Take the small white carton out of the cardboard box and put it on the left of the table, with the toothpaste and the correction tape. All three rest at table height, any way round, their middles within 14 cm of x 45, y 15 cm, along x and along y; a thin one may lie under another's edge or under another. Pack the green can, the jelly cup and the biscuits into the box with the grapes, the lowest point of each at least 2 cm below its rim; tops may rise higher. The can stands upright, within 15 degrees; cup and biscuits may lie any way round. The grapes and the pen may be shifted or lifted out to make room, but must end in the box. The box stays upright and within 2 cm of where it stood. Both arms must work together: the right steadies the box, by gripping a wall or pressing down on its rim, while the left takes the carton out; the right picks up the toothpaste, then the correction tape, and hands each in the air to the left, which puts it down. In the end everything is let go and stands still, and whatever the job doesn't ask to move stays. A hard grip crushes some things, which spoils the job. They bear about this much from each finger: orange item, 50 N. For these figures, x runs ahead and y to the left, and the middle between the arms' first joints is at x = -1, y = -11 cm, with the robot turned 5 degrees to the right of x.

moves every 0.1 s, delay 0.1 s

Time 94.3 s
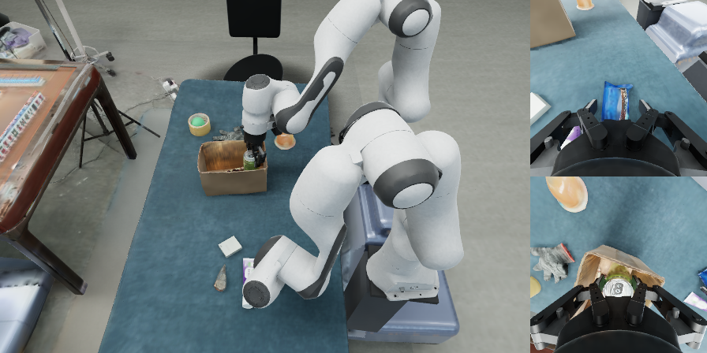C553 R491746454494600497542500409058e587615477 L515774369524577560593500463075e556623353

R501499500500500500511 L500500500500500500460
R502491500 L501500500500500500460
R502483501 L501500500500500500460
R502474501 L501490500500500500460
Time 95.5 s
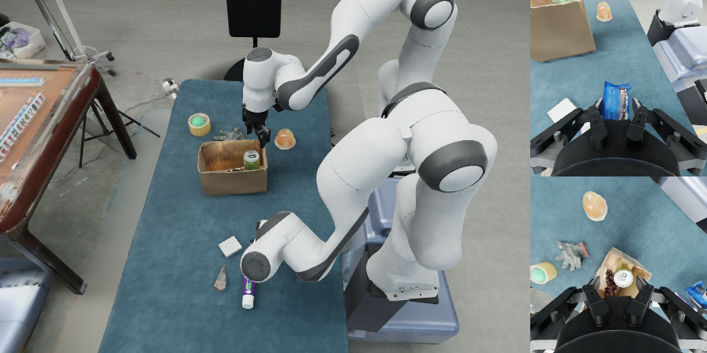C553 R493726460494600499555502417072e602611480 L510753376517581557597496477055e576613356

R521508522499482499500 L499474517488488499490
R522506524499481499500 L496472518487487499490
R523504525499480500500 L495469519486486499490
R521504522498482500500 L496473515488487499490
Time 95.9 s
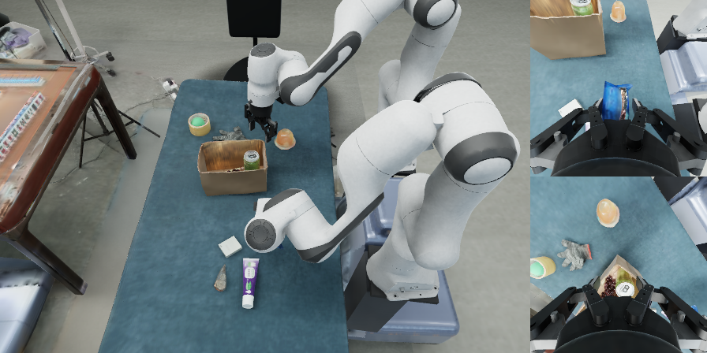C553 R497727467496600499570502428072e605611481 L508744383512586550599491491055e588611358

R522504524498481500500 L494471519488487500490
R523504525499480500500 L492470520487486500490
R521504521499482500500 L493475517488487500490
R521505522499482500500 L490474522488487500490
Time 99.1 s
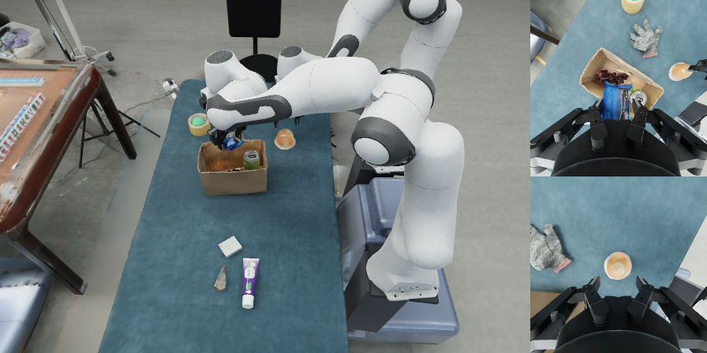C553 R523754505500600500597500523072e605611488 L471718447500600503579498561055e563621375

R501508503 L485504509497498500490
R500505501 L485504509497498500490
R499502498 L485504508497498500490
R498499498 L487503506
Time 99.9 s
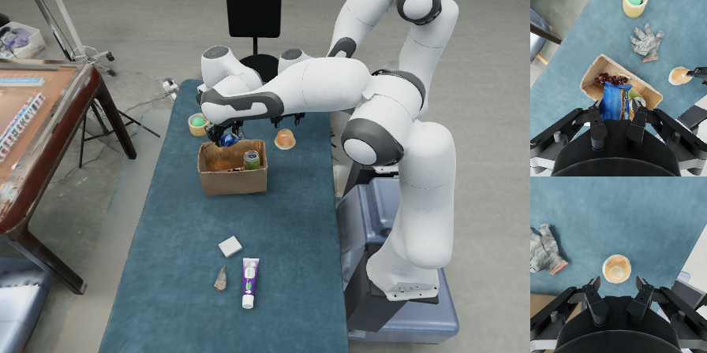C553 R524756507500600501597500525072e602611488 L469718451500600501578499562055e559623377

R499497499 L492503501
R499497499 L494503502
R499498499 L497502502
R499498499
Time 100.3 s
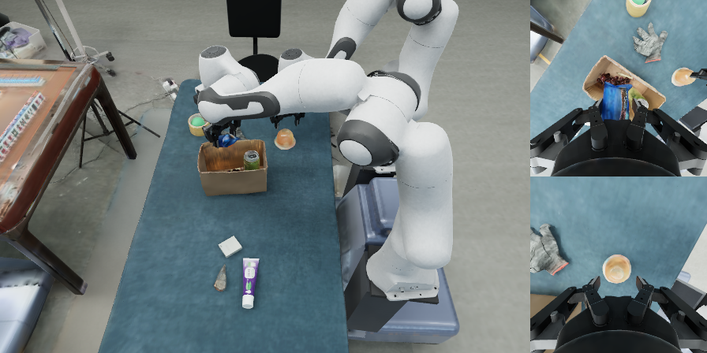C553 R524756507500600501597500525072e602611488 L467719451500600500578500563055e557624378

R499498499
R500498499 L501498499
L501498499
L501498498
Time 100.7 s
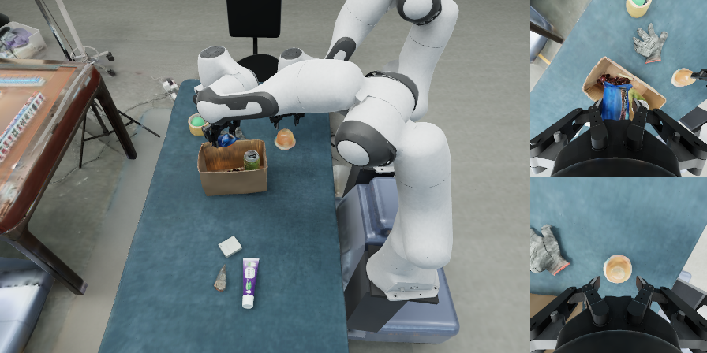C553 R523756506500600500597500524072e602611488 L466719451500600500578500563055e557625378

L502499498
L502499498
L502499498
L502499498
L502499498
L502499498
L502499498
L502499498
L502499498
L502500498
L502500499
L501501499
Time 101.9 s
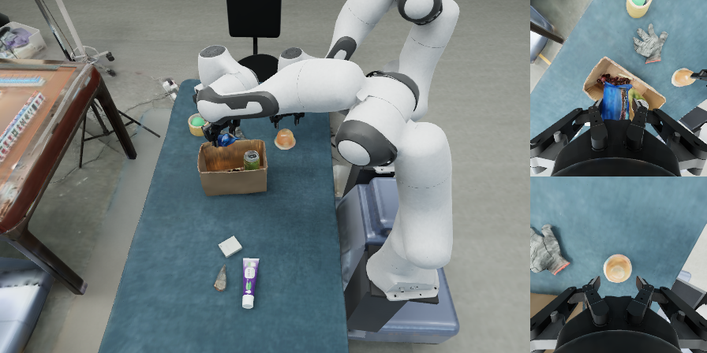C553 R523756506500600500597500524072e603611488 L466718451500600500578500563055e557625378

hold
hold
hold
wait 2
R501501500500500500513 L498509501501502500490
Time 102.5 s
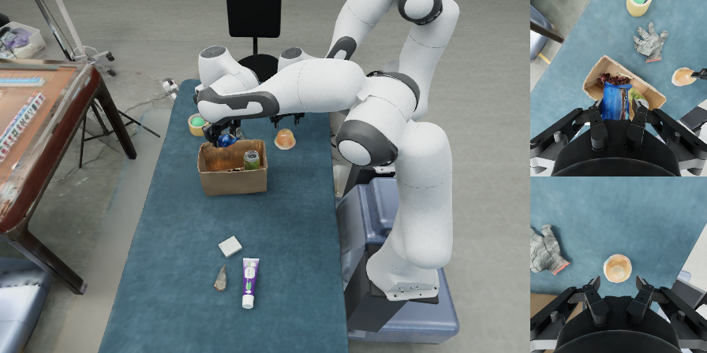C553 R523756506500600500597500524072e603611488 L467719451500600499578500563055e557625378

R501501500500500500513 L496519502501504500490
R501501500500500500511 L495528502501505500490
L493535503501506500490
L493540505501505500490
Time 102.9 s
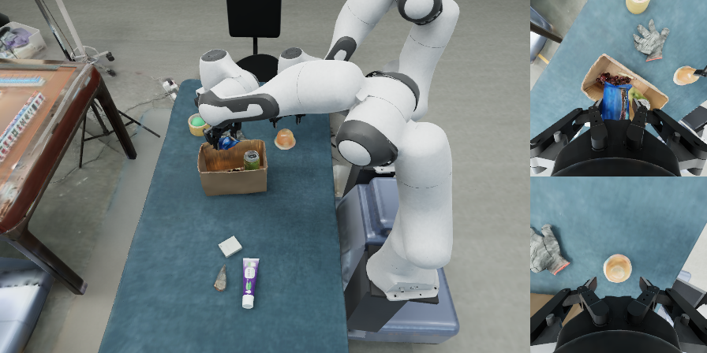C553 R523756506500600500597500524085e603611488 L467722450500600499579500562055e557625378

L493543506501504500490
R499511500500499500500 L494544507501503500490
R498522500 L494543507
R497531501 L494542507
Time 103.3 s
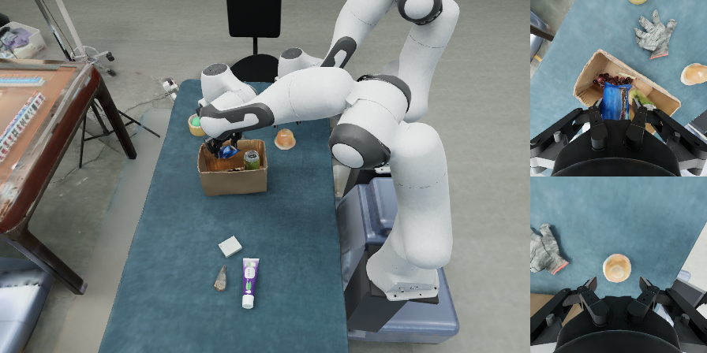C553 R524756506500600500597500524085e602611488 L467733450500600499580500560055e554627379

R496538502 L494541507
R495543503 L494541507
R494544503502498499500 L495541507
R494535503502498499500 L495531507
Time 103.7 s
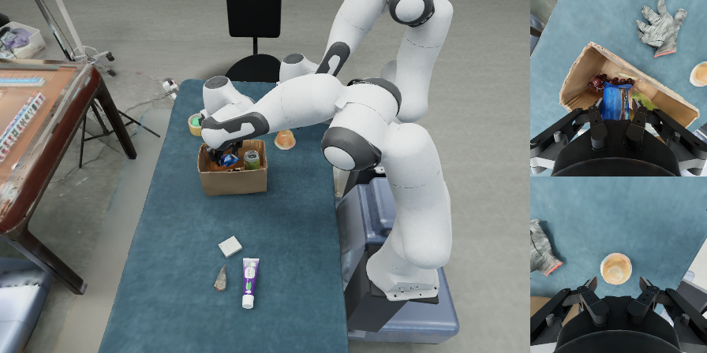C553 R525763505499600498597501524085e596612488 L467743450501600499581500559055e550631381

R493533504502498499500 L495528507
R491530506 L494525507
R489527507 L494521507
R489522508 L495522507
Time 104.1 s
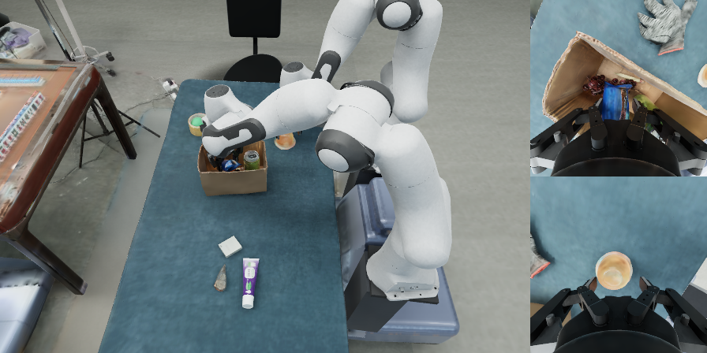C553 R526770504500600498597501525085e588615487 L467750450501600500581500558055e548633382

R489517508 L495521507
R489513508 L495520507
R490511507 L495516506
R491511507 L495516506
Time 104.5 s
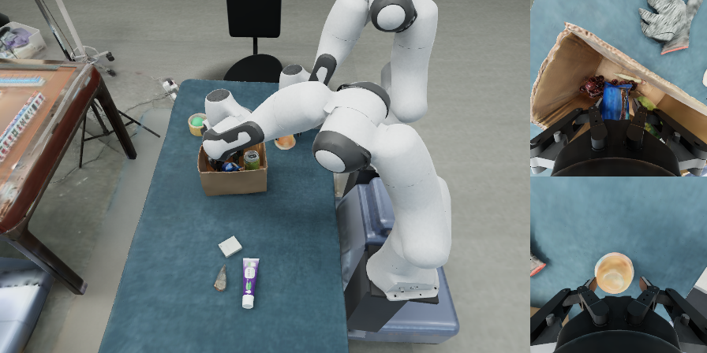C553 R525772505500600498597500525085e585616486 L467754450501600500581500558055e546635383

R491511507 L495516506
R493511506 L495517507
R495510505 L496518507
R498508503 L496515507
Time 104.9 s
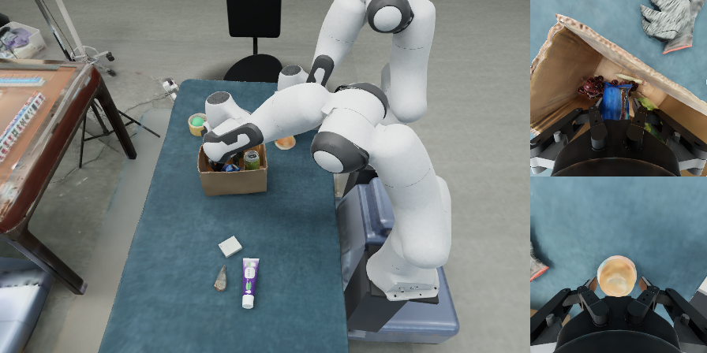C553 R523773506500600499597501525085e583617487 L467756450501600500581500558055e546635383

R499504501 L495513506
L495510506
R501497499 L495508506
R501495499 L495508506
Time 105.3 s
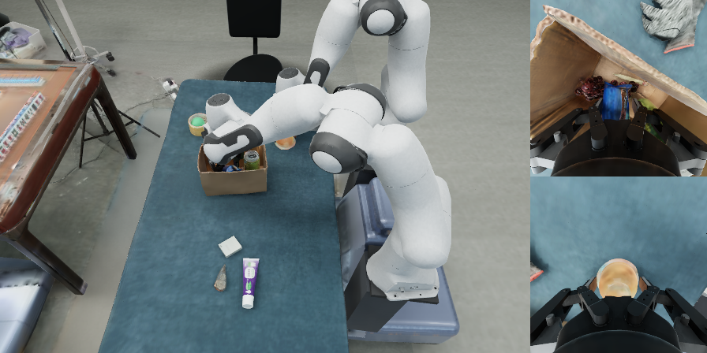C553 R523776507501600500597499526085e579619487 L467758450501600500581499558055e545636383

R501495499 L495508506
R501495499 L495508506
R501496499 L496507504
R501496499 L496505502
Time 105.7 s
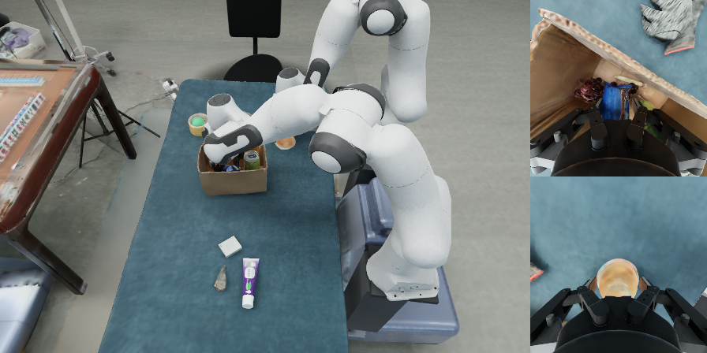C553 R523776507501600500597499526085e579619487 L467759451500600500581500558055e545637384

R501496499 L496503501
R501496499 L497502500
R502496499
R502497499
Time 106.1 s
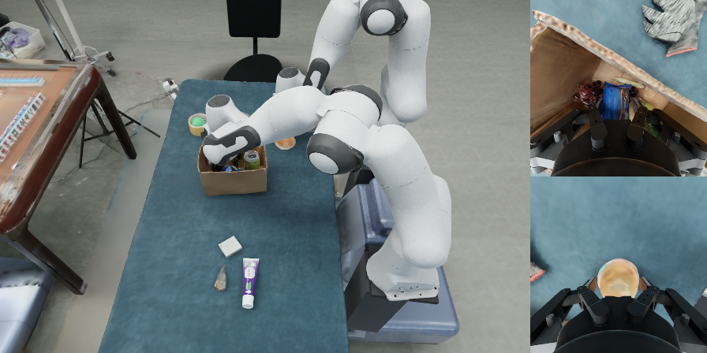C553 R522775507500600500597500526085e580618487 L466760452500600500581500559055e544638384

R504498499
R505499499 L502499499
R505500499 L502499499
R503500499 L502499499
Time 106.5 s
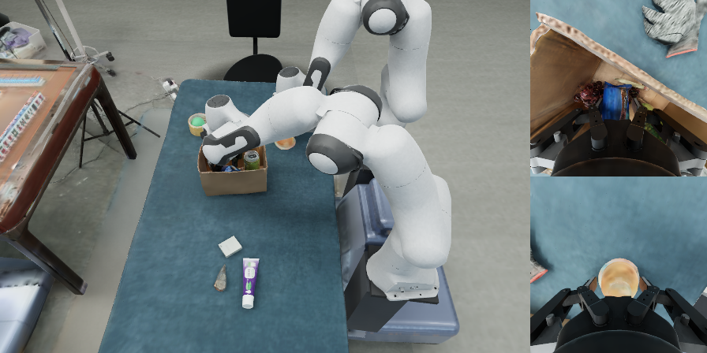C553 R523774506500600500597500526085e581618487 L465760452500600501581500559055e544638384

L502499499
L502499499
hold
hold
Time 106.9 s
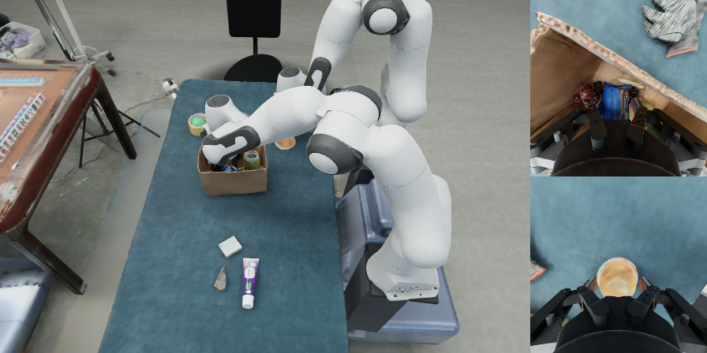C553 R523774506500600500597500526085e581618487 L466760452500600500581500559055e544638384

R500500500500500500460 L501499499500500500514
R500500500500500500460 L501499500500500500514
R500500500500500500460 L501499500500500500514
R500500500500500500460 L501499500500500500511
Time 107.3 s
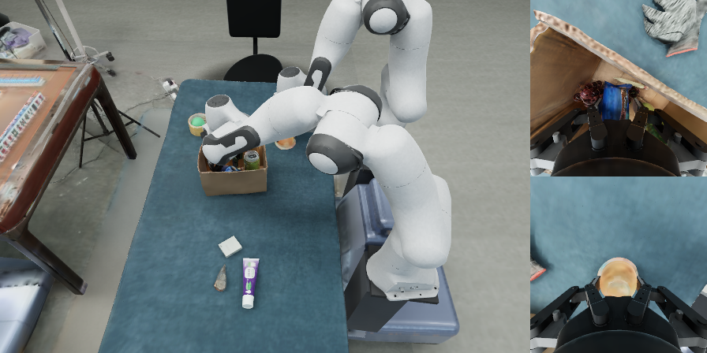C553 R523774506500600499597500526065e581618487 L466760452500600500581500559064e544638384

R500503500501500499460
R500503500501500499460
R499502501501500500460
R499502501
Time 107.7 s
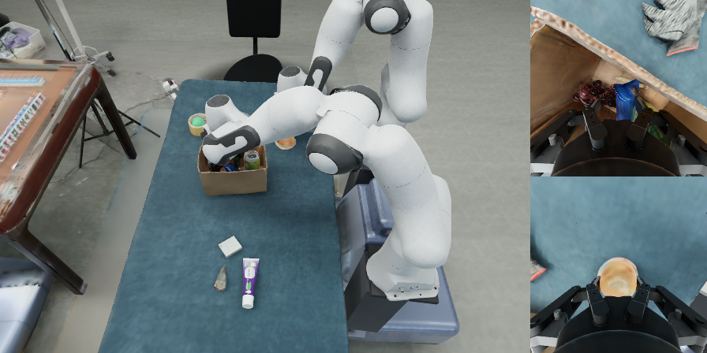C553 R524774506500600499597500525063e582618487 L466760452501600500581500559069e544638384

R498502500
R498502500
R499502500
R499502501
R499502501
R499502502 L499490500
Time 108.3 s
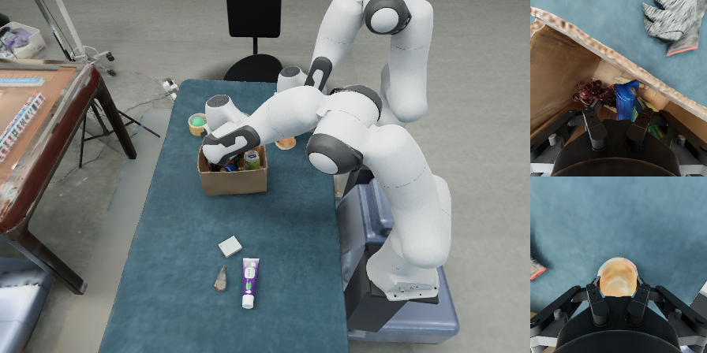C553 R523774506500600500597500526063e582618486 L466760452501600500581500559069e544638384

R499502502 L500481500
R499502501 L500471500
R499501501 L501464499
R499501501 L503460499
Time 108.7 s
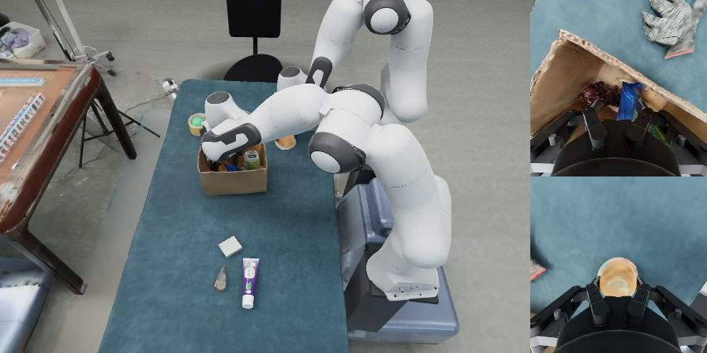C553 R523774506500600500597500526063e582618486 L465756452498600500581501559069e545636384

L504459499
L505458501501500497500
L506457502501500496500
R500491501 L507453501502501496500
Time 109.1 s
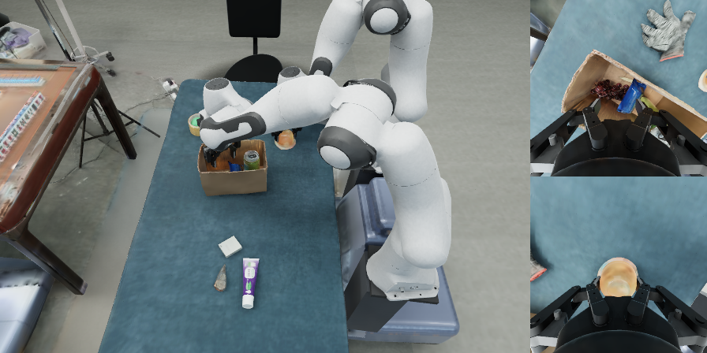C553 R523774506500600500597500526063e581618486 L463743451496600498581504559069e550632382

R500482501 L508448500502501496500
R498463499 L514451484502501496500
R496445495 L519455469502501496500
R492435487497501500490 L524470457502501495500
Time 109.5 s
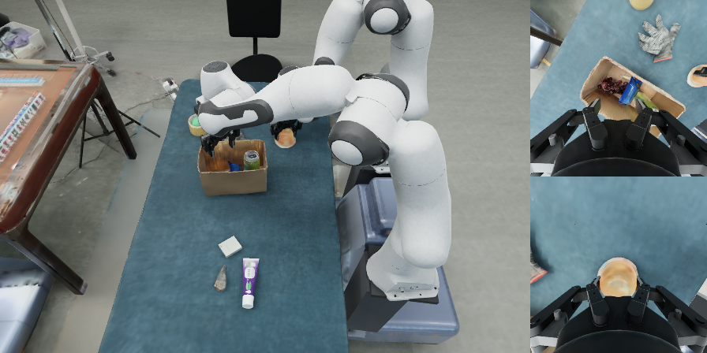C553 R523772508501600503597499526063e584617486 L464729450496600498580504559069e555627380

R489431481496502501490 L527483448502501496500
R488434479496502501490 L530493445502501496500
R493450483497501501490 L526500460502501496500
R492455483 L526500462503501497500
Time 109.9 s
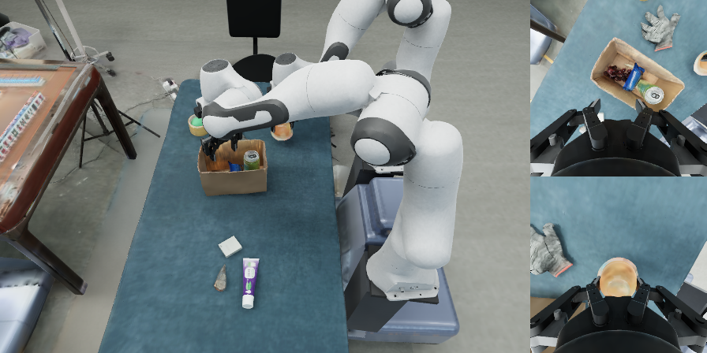C553 R518757505500600502597500524063e597612487 L467721437498600498581503559069e563620375

R490456481498501499490 L525499463503501498500
R486452478 L526498458503501498500
R488458481 L522498466503501498500
R486457480499501500490 L523497464503500499500
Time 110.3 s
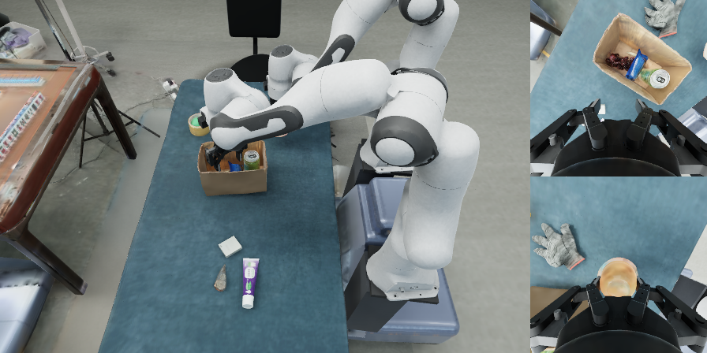C553 R514748501500600501597500523063e603611487 L472721426499600497581502559069e570617371

R486457479 L523497462503500499500
R484454476499502500490 L525497458503501499500
R488461480 L522498467503501499500
R485462477 L522497465504501499500
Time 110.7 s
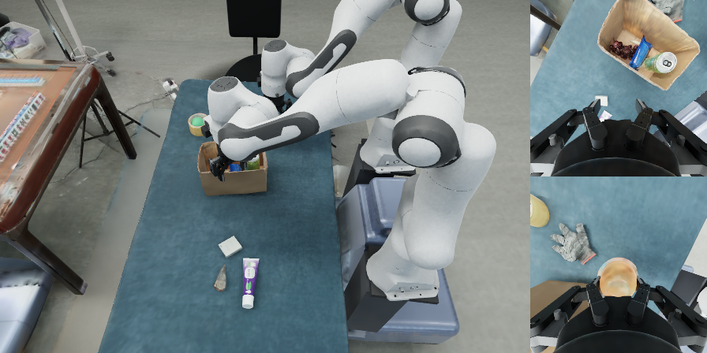C553 R508740495499600501598500521063e605611486 L476719415499600497581502559069e577614368

R483465474498501499490 L523497464504501499500
R479464470498502499490 L524497459504501499500
R484470475498502499490 L521498467503500499500
R480474472497502498490 L521498469503500500500
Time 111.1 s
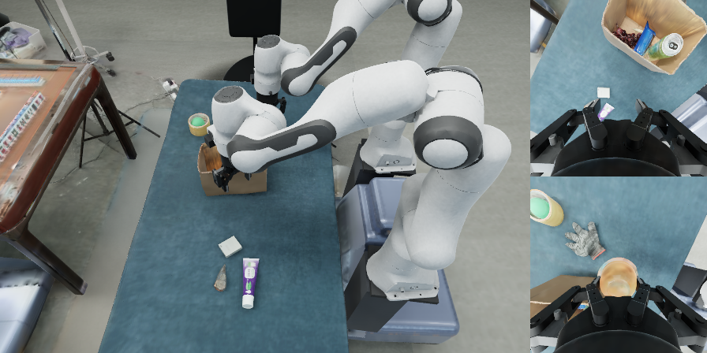C553 R502733490498600502598501519063e605611485 L480718404500600497581502559069e584612366

R476478470497502498490 L521499471503501500500
R470480466497502497490 L521499470504501499500
R465483461497503497490 L517500477504501499500
R463486458497503497490 L514501486504501499500
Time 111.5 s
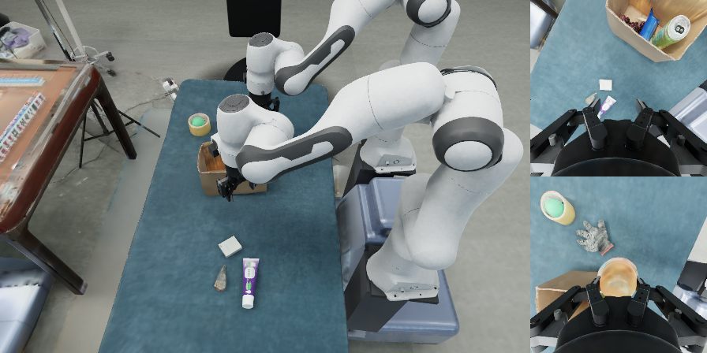C553 R495728483497600503598502517063e602611484 L483716395500600497581502559069e590610364

R462488458496503497490 L511501495503501500500
R462490458496503497490 L509502501503501500500
R462491459496503497490 L508503502503501499500
R462491460496503496490 L507503503503501499500
